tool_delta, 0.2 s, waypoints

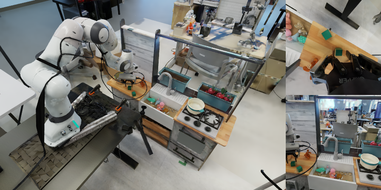R -128 947 1045, -1 100 -3, -100 -1 9, 49. Camera 1152, 0 71 70, 100 0 0

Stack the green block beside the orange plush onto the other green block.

R495497515501497504500
